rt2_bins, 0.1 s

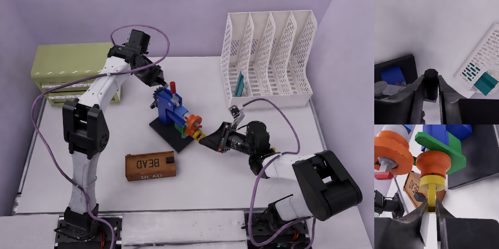R 264 -76 113, 51 83 -22, 43 -47 -77, 9. L 502 79 154, 47 -24 -85, 58 -64 50, 19. Camera -165 16 952, 51 -4 -86, -4 -100 2

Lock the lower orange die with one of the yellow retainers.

0 129 129 128 128 128 128 255 128 128 128 128 128 128 255
